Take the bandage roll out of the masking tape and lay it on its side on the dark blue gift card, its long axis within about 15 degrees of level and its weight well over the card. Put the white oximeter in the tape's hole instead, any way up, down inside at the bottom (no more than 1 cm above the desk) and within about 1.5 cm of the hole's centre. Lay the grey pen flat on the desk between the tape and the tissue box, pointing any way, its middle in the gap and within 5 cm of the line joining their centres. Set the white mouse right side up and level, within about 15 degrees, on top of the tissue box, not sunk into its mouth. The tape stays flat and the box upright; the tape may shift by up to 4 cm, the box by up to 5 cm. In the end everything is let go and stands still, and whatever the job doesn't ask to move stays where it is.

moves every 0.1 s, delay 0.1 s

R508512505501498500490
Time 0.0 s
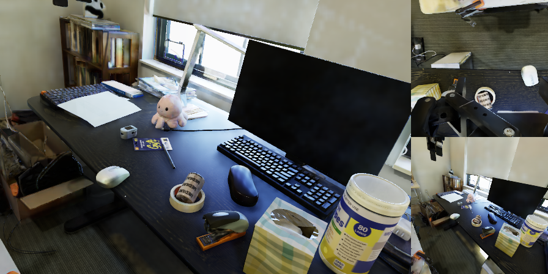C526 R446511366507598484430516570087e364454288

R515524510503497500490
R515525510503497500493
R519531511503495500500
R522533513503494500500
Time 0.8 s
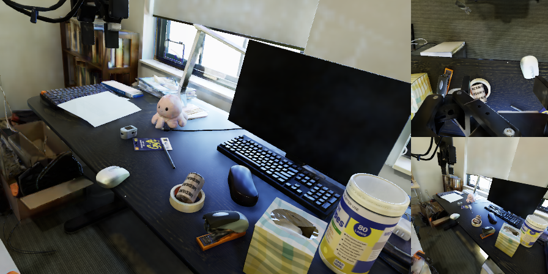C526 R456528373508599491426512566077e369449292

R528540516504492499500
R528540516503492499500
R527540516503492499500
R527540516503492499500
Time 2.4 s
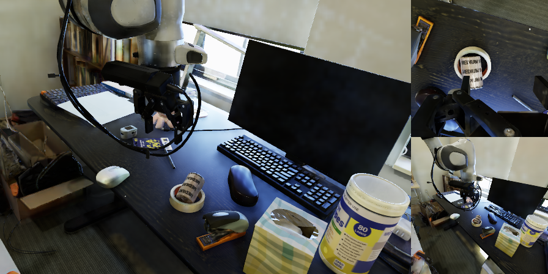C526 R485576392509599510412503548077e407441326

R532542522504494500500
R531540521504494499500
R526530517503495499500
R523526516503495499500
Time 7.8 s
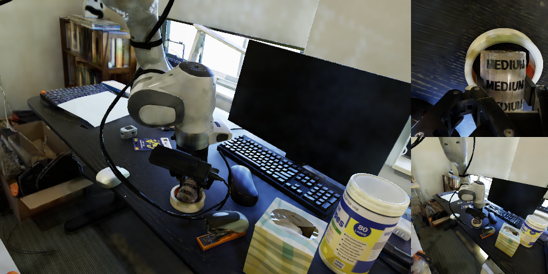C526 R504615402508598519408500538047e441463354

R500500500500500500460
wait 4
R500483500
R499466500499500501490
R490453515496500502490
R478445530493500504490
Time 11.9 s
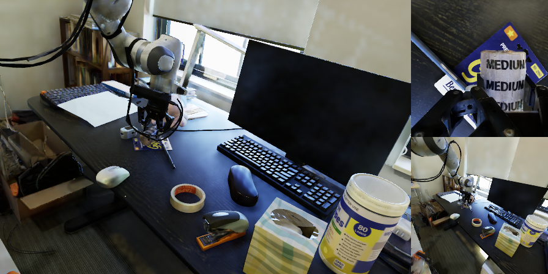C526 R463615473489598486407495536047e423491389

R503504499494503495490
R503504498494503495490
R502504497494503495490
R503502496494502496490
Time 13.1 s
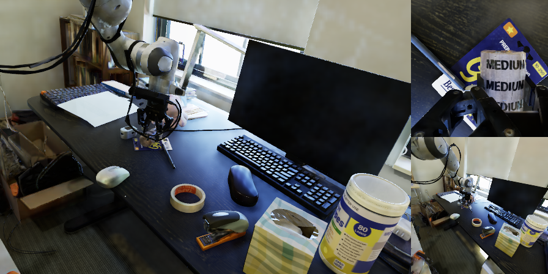C526 R463617474492598481408499538047e422494391

R502501497
R502501497
R502501498
R501501498
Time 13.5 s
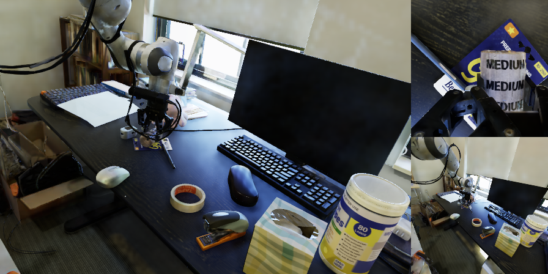C526 R463617474492598481408500538047e422495391

hold
hold
hold
R499501499500500500523
R499501499500500500523
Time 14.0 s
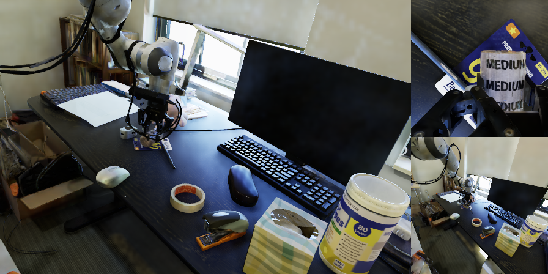C526 R463617474493598481408500538047e422495391

R499501499500500500523
R499499501500500501516
R499496503501500500507
R499494504
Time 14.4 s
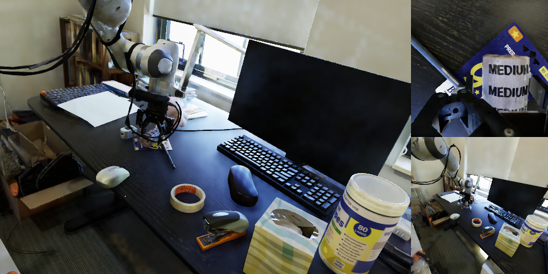C526 R463619472492598480408501538070e422495391

R499494504
R499494504
R500495503
R500497502
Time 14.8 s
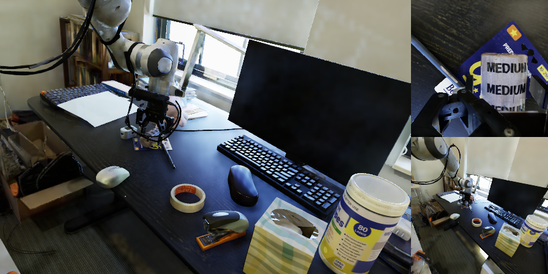C526 R463618473493598480408501538070e422495391

hold
hold
R499486500
R499471499
R492453502503505499500
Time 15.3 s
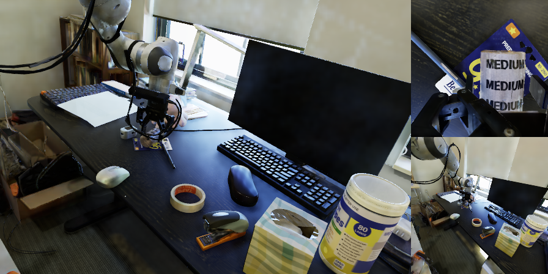C526 R463615474493598482408501538070e421492390

R484441502506510497500
R468453502507513496488
R458470503507513496488
R454489502507512497491
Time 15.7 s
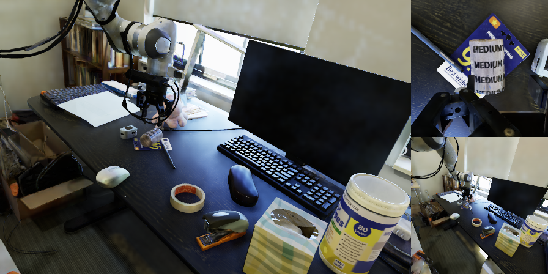C526 R458600479496599490412501547057e418484387

R465501498504508498500
R473508497504508498500
R480510498504507499500
R484509500504507499500
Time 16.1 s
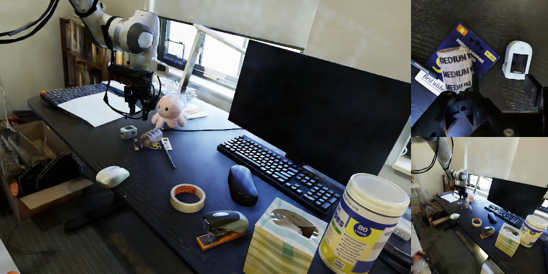C526 R448601481498600494415502553057e413478386

R484507500503506499500
R485505500503505500500
R487504500503505500500
R489503500502504500500
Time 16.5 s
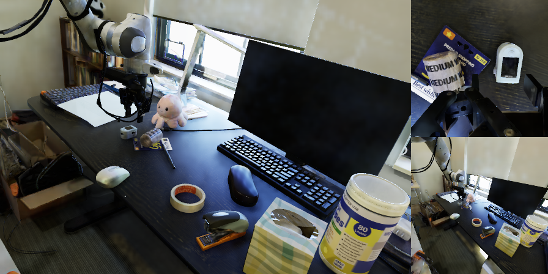C526 R444604482500600497418501557057e410478386

R490503499502504500500
R490503500502504500500
R490503500502504500500
R493502499502503500500
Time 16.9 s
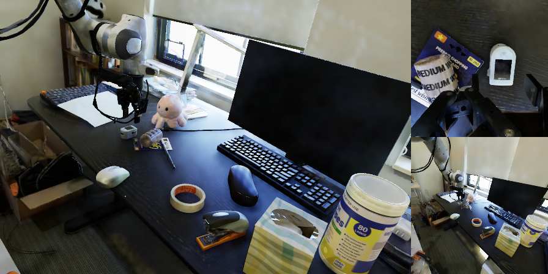C526 R442605483501600499419501559057e409478386

R495500498
R497500497
R498499496
R498499496
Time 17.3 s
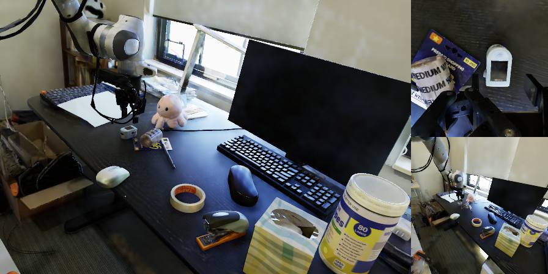C526 R441605483501600500420501559057e408478386

R498499497
R498499497
R498499498
hold
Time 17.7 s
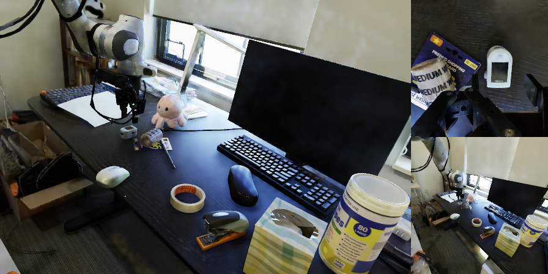C526 R441605482501600500420500561057e408477386

hold
hold
hold
hold
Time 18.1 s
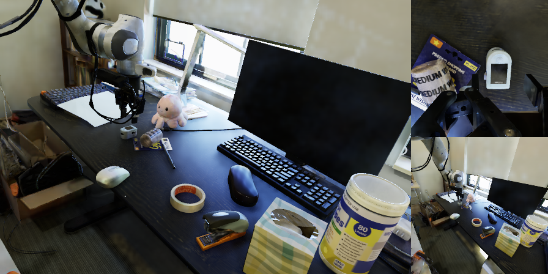C526 R441605482501600500421500561057e408477386

R500511501
R500519501
R500521502
R500524503
R499524505
R499523506
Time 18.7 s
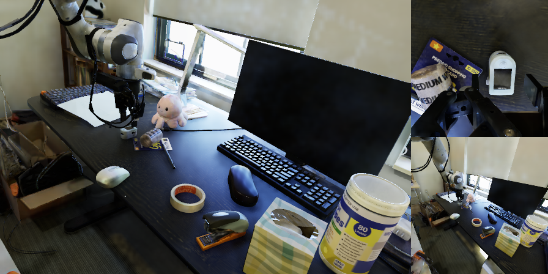C526 R441609481501600500421501561057e408478387

R499520507
R499518507
R499517508500498501500
R498517509
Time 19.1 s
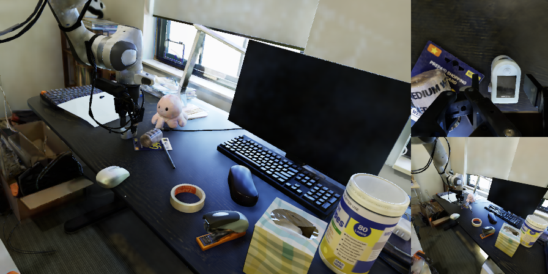C526 R441613480501600500421501561057e408480388

R498517509
R499514510
R500512510
R500509510
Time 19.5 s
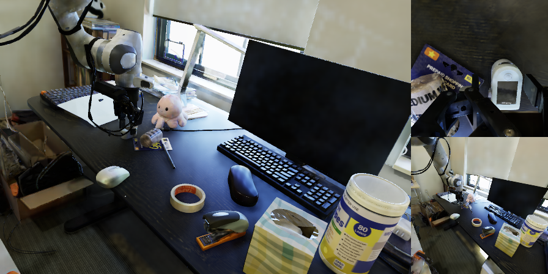C526 R440615480501600499421501561057e408481389

R500508510
R500507510
R500507510
R500507508
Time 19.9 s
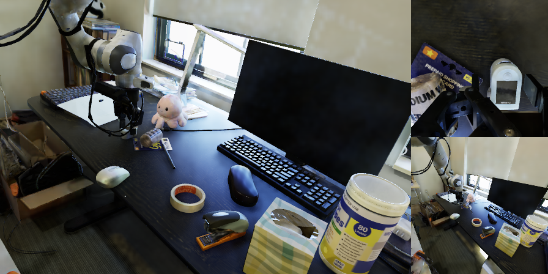C526 R440616481501600500420501560057e408483389

R501506505
R502504502
R502501500
hold
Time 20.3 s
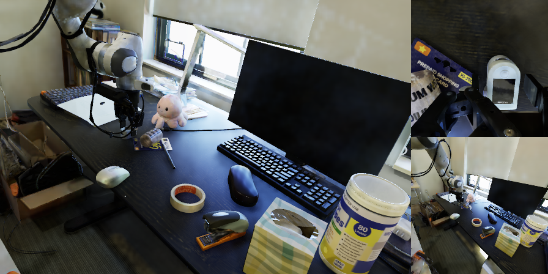C526 R441618483501600500420500560057e409485390

R499497499
R498497498
R498498498
R498498497
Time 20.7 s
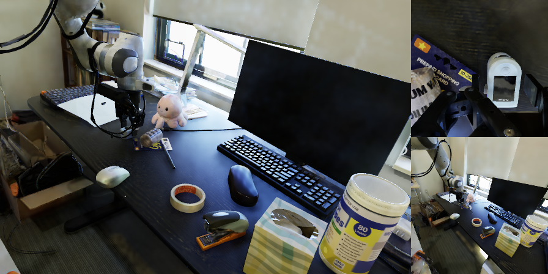C526 R441618483500600501420500560057e410485390

R499498497
R499498497
R499498497
R499498498
R500498498
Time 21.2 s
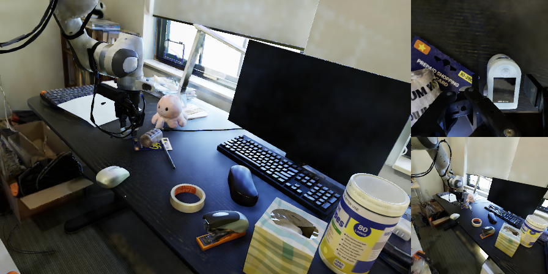C526 R440618483500600500420500560057e410485390

R500498498
R500498499
R500498499
R500499498
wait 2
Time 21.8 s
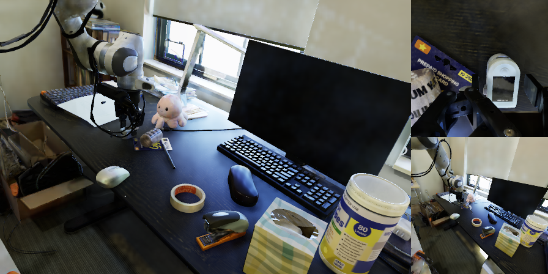C526 R440617483500600500420500560057e409484390

R500500498
hold
hold
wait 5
R500501501500500500460
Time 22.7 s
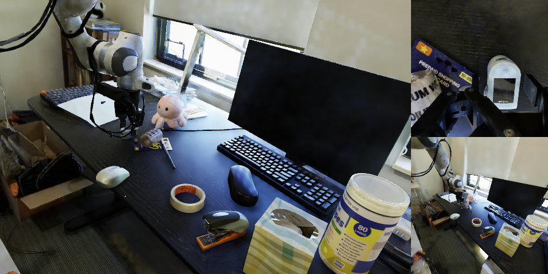C526 R440617482500600500420500560057e409484390

R500501501500500500460
R501501501500500500460
R501501501500500500460
R501501501500500500464
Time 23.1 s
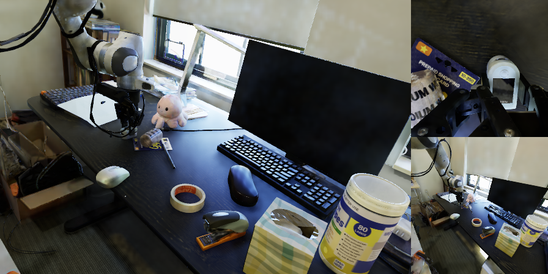C526 R440617482500600500420500560036e409484390

R501501500500500500464
R500501500500500500464
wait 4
R501484500500499500490
R501468499500498500490
R508449490500494500490
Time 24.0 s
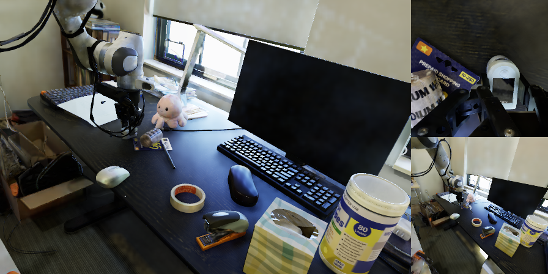C526 R441616483500600500420500560036e409482389

R514435480500491500490
R520440467499490500490
R524451458499490500490
R526463453498490500490
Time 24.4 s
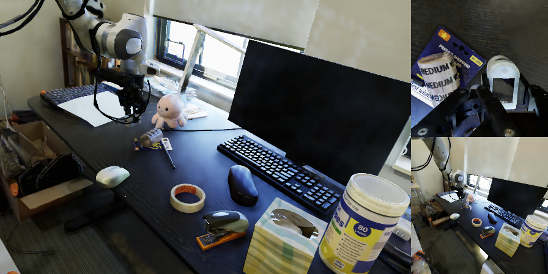C526 R445600479500600501416499554036e410474383

R519478463498492499490
R519485463499493499490
R520488463499492499490
R525488459500491499490
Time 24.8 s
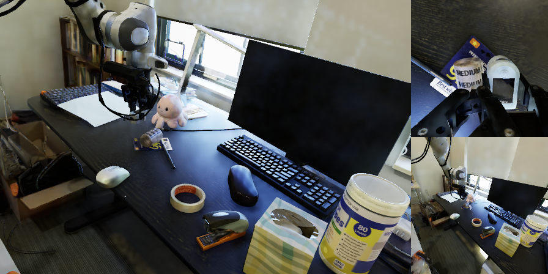C526 R451595469499600499413499548036e412466376

R522489469500493498490
R525490469501492498490
R526491468502492498490
R529493464502491498490
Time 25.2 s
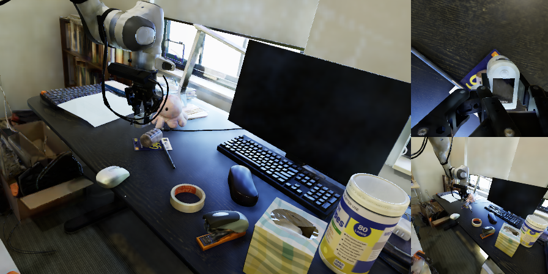C526 R458593459498600498410499543036e414462371

R523494471502493498490
R524495470502492497490
R525496469502491497490
R528497465502490497490
